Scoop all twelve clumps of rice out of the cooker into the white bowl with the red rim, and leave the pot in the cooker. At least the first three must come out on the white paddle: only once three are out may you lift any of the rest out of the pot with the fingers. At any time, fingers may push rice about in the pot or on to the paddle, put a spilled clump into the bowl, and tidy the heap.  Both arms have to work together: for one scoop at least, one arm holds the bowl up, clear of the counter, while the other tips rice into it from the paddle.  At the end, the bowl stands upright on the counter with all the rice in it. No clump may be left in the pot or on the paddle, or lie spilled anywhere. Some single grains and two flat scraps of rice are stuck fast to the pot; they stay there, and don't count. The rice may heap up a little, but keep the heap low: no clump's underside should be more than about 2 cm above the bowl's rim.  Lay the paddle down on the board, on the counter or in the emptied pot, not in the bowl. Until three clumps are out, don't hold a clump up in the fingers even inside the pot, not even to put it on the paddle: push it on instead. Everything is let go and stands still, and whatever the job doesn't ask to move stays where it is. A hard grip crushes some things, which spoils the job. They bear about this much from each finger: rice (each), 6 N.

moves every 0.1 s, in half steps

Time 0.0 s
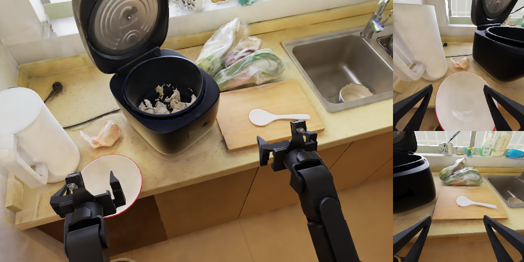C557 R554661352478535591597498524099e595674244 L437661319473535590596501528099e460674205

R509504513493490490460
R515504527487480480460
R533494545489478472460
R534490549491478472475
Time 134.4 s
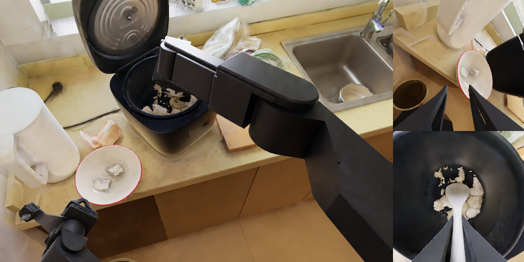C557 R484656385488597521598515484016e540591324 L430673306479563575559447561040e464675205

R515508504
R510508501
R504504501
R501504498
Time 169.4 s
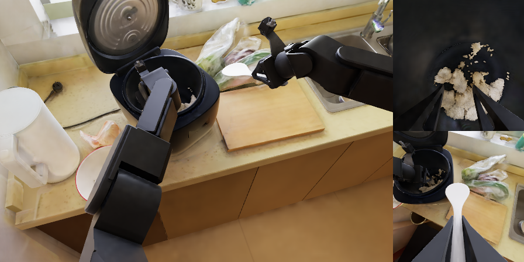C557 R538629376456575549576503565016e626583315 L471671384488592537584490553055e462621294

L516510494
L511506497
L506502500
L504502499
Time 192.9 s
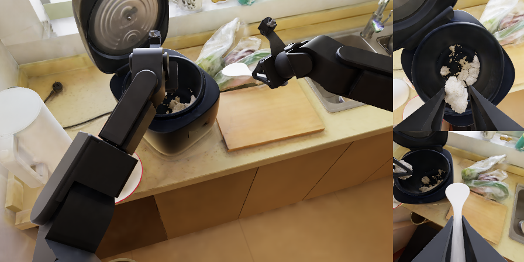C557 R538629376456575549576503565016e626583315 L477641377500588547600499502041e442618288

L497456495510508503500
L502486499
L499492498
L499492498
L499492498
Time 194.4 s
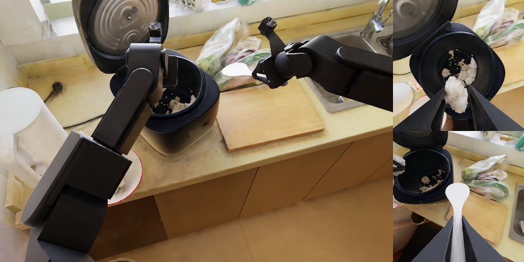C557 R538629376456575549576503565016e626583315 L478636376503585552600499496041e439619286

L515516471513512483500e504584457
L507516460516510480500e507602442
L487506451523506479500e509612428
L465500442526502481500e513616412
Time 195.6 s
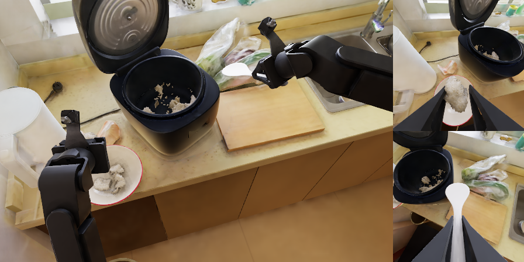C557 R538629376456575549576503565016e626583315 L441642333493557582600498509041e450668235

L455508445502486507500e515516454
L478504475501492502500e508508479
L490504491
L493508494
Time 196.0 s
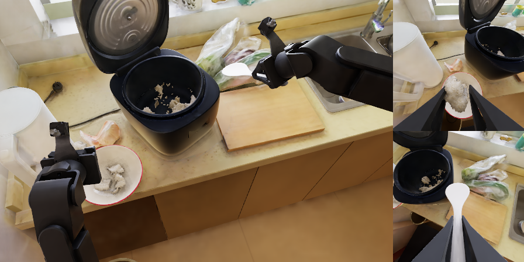C557 R538629376456575549576503565016e626583315 L438642328489555583599500513041e451670231

L493508494
L493508494
L497506497
L499504498
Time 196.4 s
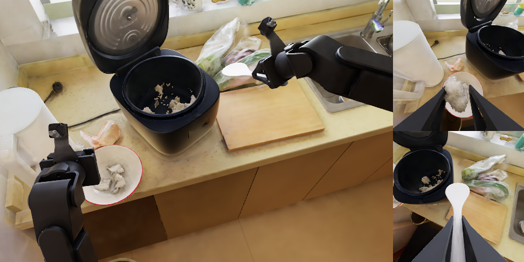C557 R538629376456575549576503565016e626583315 L437643328488556582599500514041e451670230

hold
hold
hold
L501530502492500498500
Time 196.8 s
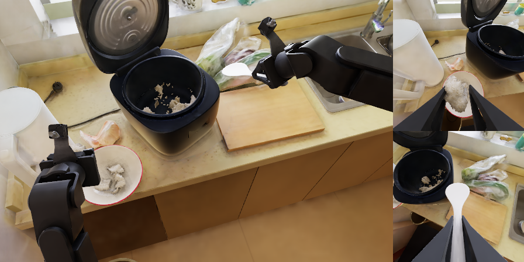C557 R538629376456575549576503565016e626583315 L437643327488556582599501514041e451670230

L501560504484500497500
L500562506484502497500
L502572509481502494500
L504578509478502496500
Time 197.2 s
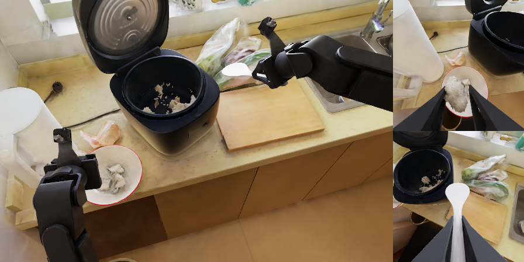C557 R538629376456575549576503565016e626583315 L435653328488563577599500515041e451670228

L506568508482502497500e486498492
L507572506482502497500e484496491
L501578504479504500500
L499570504480502496500
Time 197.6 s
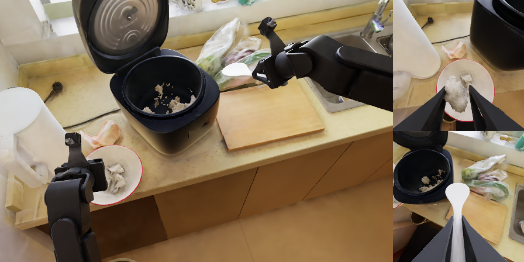C557 R538629376456575549576503565016e626583315 L436665329490571570599500515041e450670227

L499564502484502497500
L499556502488502499500
L502556501488502499500
L501550498490502499500
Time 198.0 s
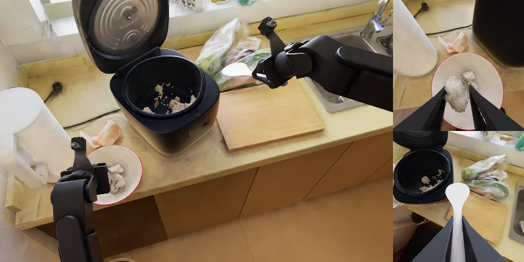C557 R538629376456575549576503565016e626583315 L436673330491575566599499515041e450670227

L502542499494502500500
L501536498
L502528499494502500500e485496494
L502526501e485496496
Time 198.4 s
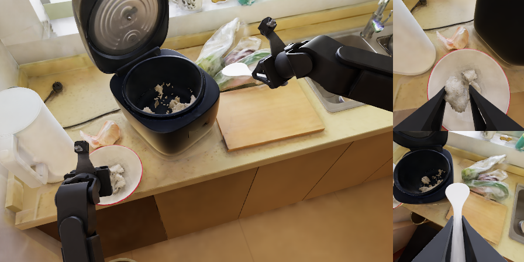C557 R538629376456575549576503565016e626583315 L436677330490575565599500515041e450670226

L500526500
L501528498
L503530497
L503528497
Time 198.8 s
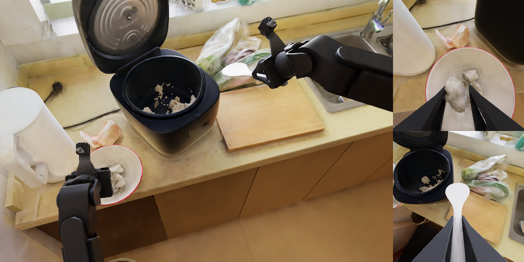C557 R538629376456575549576503565016e626583315 L436679330490575565599500515041e449670225

L503522497
L502516499
L502512499
L502512501
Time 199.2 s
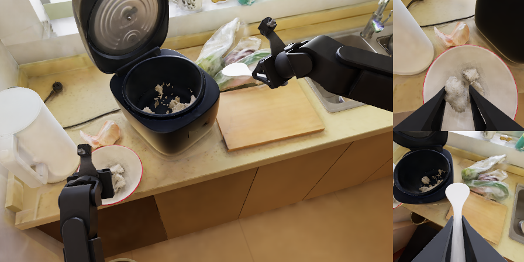C557 R538629376456575549576503565016e626583315 L436681330491576564599500515041e450670224

L498508499
L498504499
hold
hold
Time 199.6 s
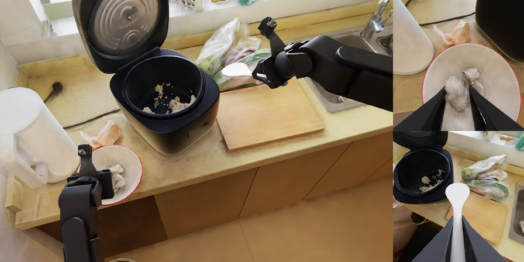C557 R538629376456575549576503565016e626583315 L436682329490577564599500514041e449670224

hold
hold
L500500500500500500518
L500500500500500500518
L500500500500500500511
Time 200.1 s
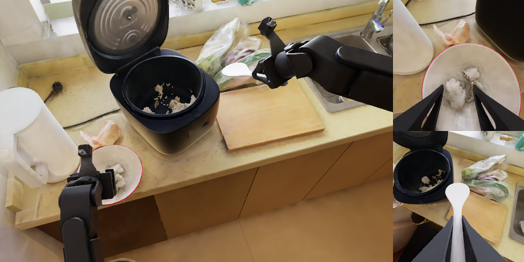C557 R538629376456575549576503565016e626583315 L436682329491577564599500514057e449670224

hold
hold
hold
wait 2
L500480500
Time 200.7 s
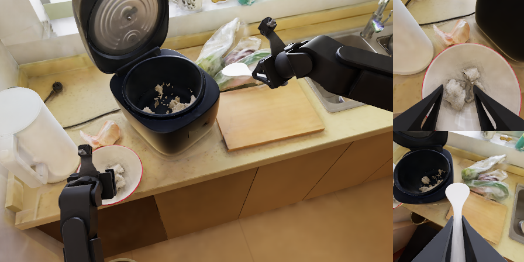C557 R538629376456575549576503565016e626583315 L436682329491577563599500514057e449670225

L500460500
L499436502506500500500
L499414504514500502500
L503404488524498505500
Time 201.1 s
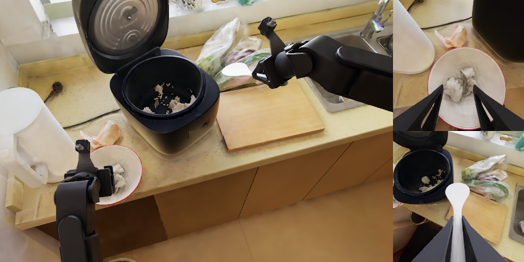C557 R538629376456575549576503565016e626583315 L437673328491576564599500513057e448670225

L505400474532498505500
L507398462536498506500e500506458
L508404457534498506500e499504454
L508400457534500506500
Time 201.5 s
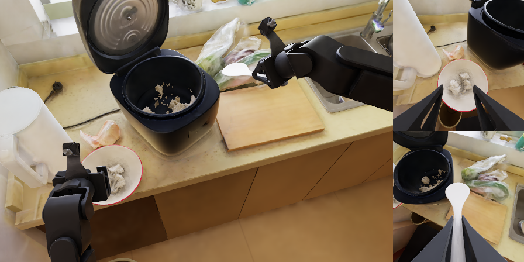C557 R538629376456575549576503565016e626583315 L438658323489563577599501514057e448670220

L510398457536500506500
L503434470522498504500
L501470484508500500500
L497488495
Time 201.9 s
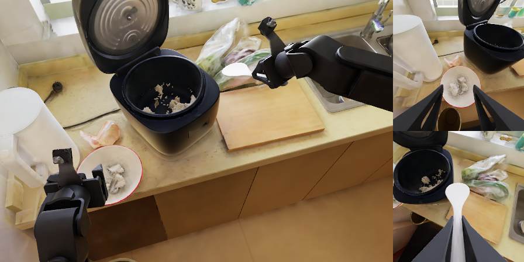C557 R538629376456575549576503565016e626583315 L440646319489551585599500513057e449671216

L493492496
L495492496
L495492496
L499492498
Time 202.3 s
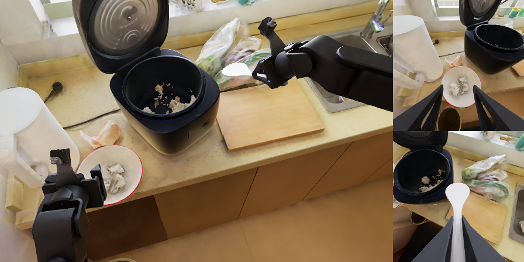C557 R538629376456575549576503565016e626583315 L439646318488551585599500514057e449671216

L501494498
hold
hold
hold
hold
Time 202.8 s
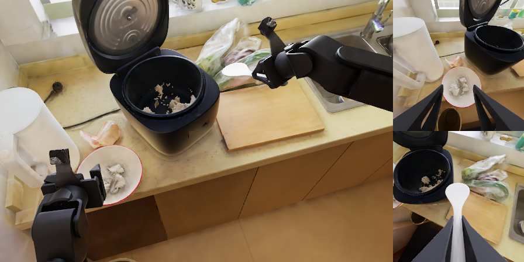C557 R538629376456575549576503565016e625582316 L439645318488550586599500514057e450671214

R466484480490500493490 L512512466506496502513
R431466459482500484490 L523526434512492503513
R383438445485490485490 L532546409508490500508
R370432439487486488490 L537544415509492496500
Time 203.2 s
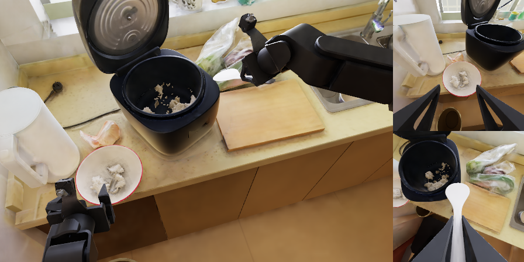C557 R527624369465586539578504562016e614578321 L443650306483543589598502518069e457672198

R387452444484492485490e394466542 L526548424515490500500
R394466450482494482490e388468536 L517564428514488502500
R383472458485490485490 L512586437509486498500
R385470465488492484490 L504594445509484498500
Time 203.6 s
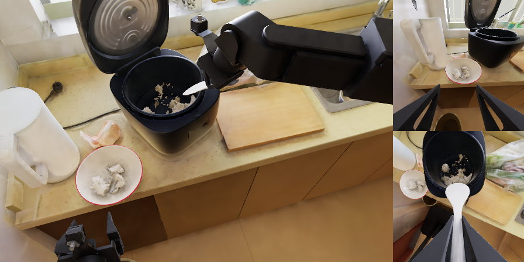C557 R507620357475594524575503566016e592572328 L445658293474528593596503526069e471668176

R392482469487494482490 L498608449507484496500
R389490466487492482490 L499616448505484497500
R389490468487494482490e362448489 L499586466497490497500
R391488466487494482490e361444478 L506552487492496493500
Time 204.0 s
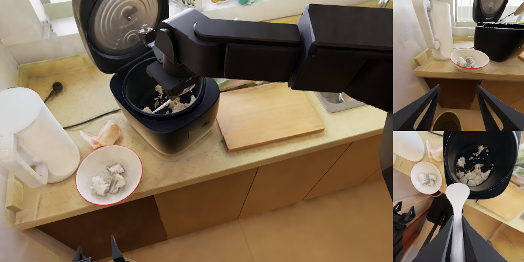C557 R486620348487599510572502570016e569566329 L444673285467524591594501533070e479664166

R434482491499498489490 L502514501
R474486505 L503508503e496500501
R505496512 L503506503e496500501
R507496510 L507506504
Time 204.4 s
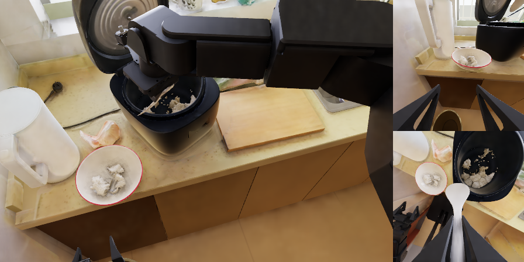C557 R480619347490599509571501571016e559562327 L444674285466524591594501535070e479664166

R504496507 L505506504
R503494505 L503506503
R501494504 L501506502
R501494502
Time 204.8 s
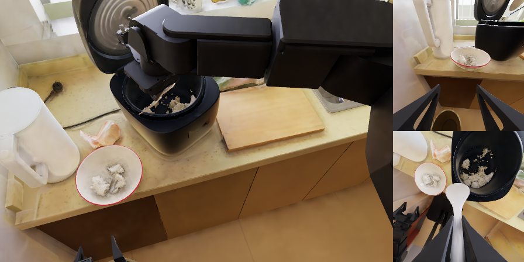C557 R480618348490599510571501570016e559562327 L444674285466524591594501535070e479664166

hold
hold
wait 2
R499512531506480495490
R499524562512460493490
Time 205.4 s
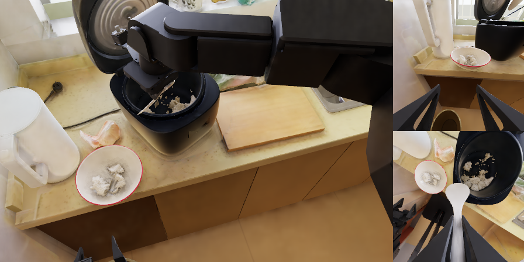C557 R479619350490599511561497579016e559562326 L444675285466525591594501535070e479664166

R505534585515460492490
R506540581513460491490e478502496
R500556571514462489490e466510496
R497558562515460485490
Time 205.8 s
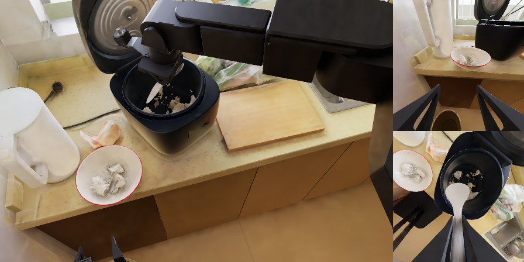C557 R481625366490598520532484593016e557563326 L444675285466525591594501535070e479664166

R469558541513454491490
R468576530511456491490
R472590525510458488490
R472586525512456489490
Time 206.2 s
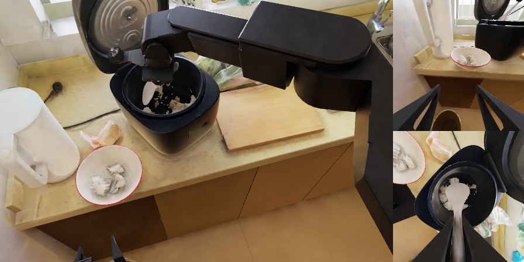C557 R476635374487596526497473596016e548567325 L444675285466525591594501535070e479664166

R474564511508476494490
R482548497
R481550486
R476562483
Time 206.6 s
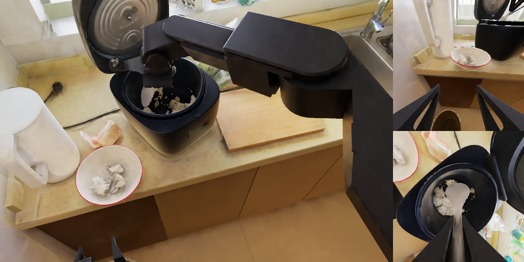C557 R474642377486595529492470595016e542572324 L444675285466525591594501535070e479664166

R472564473495496496490
R476556474495496496490
R484534485e488530499
R491522489e496522501
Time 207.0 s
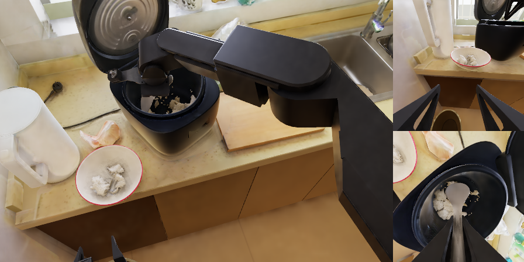C557 R473648376488595529491470595016e539576323 L444675285466525591594501535070e479664166

R485520481
R490518485
R490518485
R490518485
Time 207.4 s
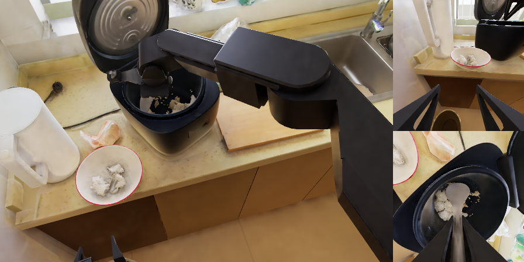C557 R472649376488595528491471595016e539577323 L444675285466525591594501535070e479664166

R490516485
R491508489
R492502491
R495500496
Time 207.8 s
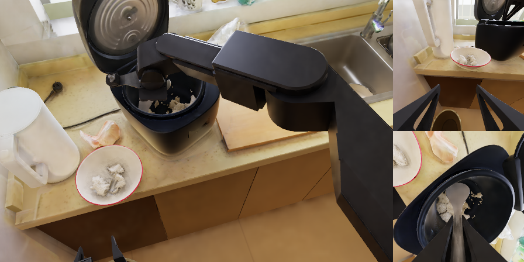C557 R471650374487595527491472595016e539578323 L444675285466525591594501535070e479664166

hold
hold
hold
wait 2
R504506501501498504490
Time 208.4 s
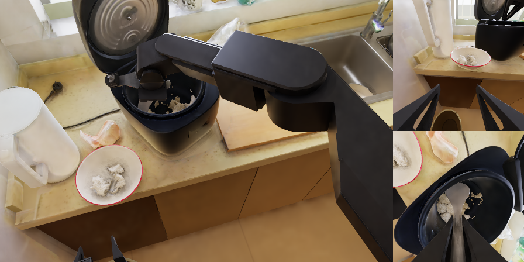C557 R471650374486595527490471595016e539578323 L444675285466525591594501535070e479664166

R508510502500498508490
R518514503499496510490
R522516504497496512490
R520514502498498508490
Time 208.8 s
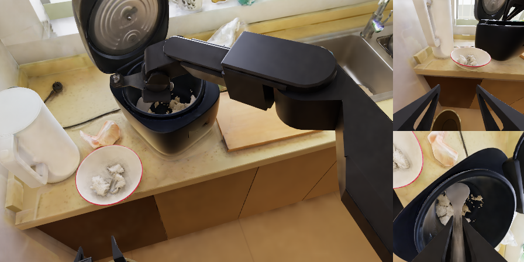C557 R471652374480594526490471595016e542579325 L444675285466525591594501535070e479664166

R517512505498498508490
R517512505497496510490
R519514506499496512490
R520516502499496512490
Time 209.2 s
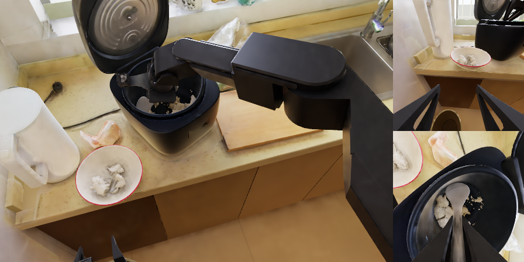C557 R473653376471592526490471595016e547580326 L444675285466525591594501535070e479664166

R519514499498498508490
R518514501498496508490
R516512503499496510490
R520514502497496512490
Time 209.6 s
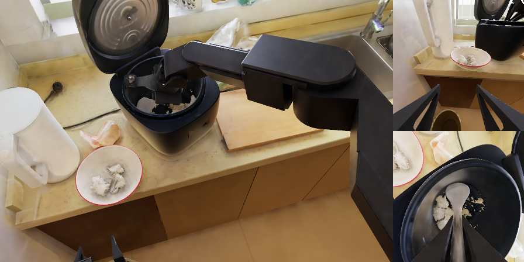C557 R475655376464590524490470595016e552581328 L444675285466525591594501535070e479664166

R518516501497496512490
R518514501498498508490
R509508496499500496490
R502502494501504488490
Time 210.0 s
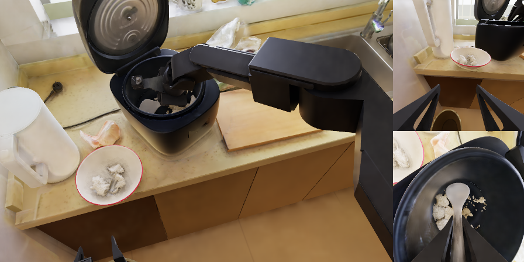C557 R477657376463590524490471595016e554583328 L444675285466525591594501535070e479664166

R489494495504506487490e485502496
R479492488506502487490e475500493
R480492490504502495490
R491496495503502490490
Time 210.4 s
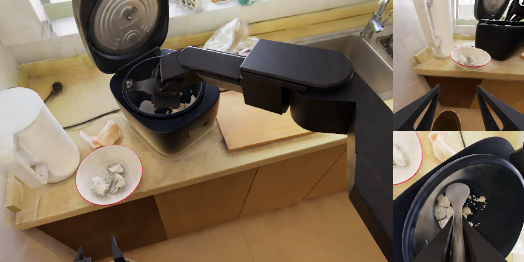C557 R475657375471592527490470595016e550583327 L444675285466525591594501535070e479664166

R489494495504504487490
R481492493504504485490
R483490495504504485490
R486490498505502491490
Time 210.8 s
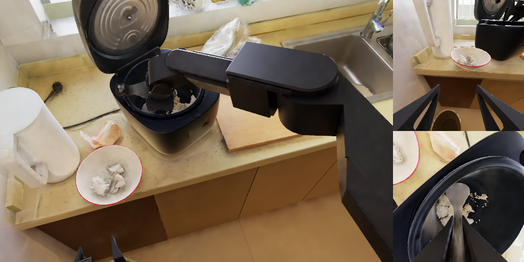C557 R473657374482594529491469595016e545583326 L444675285466525591594501535070e479664166

R488484499
R494480498503500497490
R492474498
R490468499505500497490
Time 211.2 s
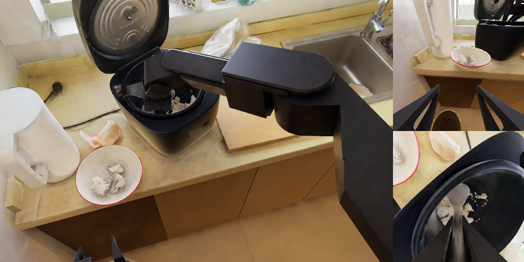C557 R473657373485594530491469595016e543582325 L444675285466525591594501535070e479664166

R491464502505500497490
R491464502505498497490
R491466502505498497490
R491466502505500497490
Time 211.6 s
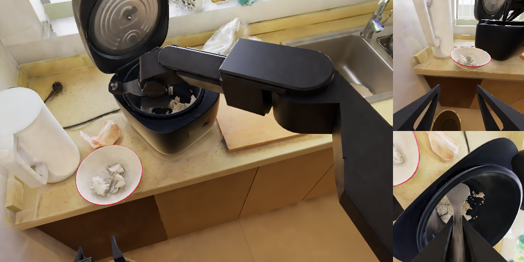C557 R472654373488594531491468594016e542580325 L444675285466525591594501535070e479664166

R492466500503500497490
R492468500503500497490e500490500
R494472505e502494501
R493482504
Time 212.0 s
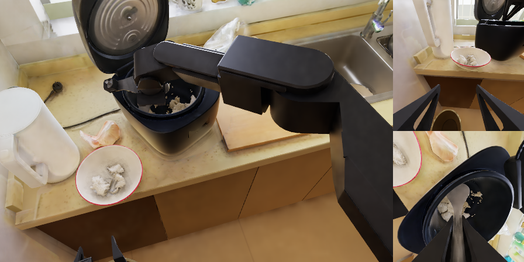C557 R471650372490594532491467594016e542580324 L444675285466525591594501535070e479664166

R501490504
R501490504
R499490504
R499490504
R499494504
R499494504
R499494502
R499494502
R499494502
R499494502
R499496502
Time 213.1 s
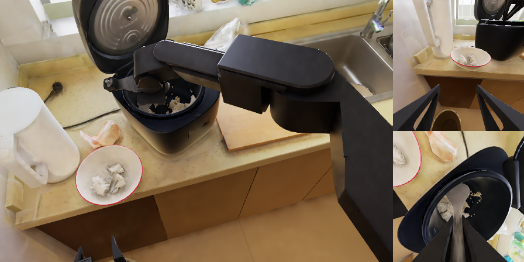C557 R471649373490594532491467594016e542579324 L444675285466525591594501535070e479664166

hold
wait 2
R504504501499498504490
R507510504498496508490
R514514508495498509490
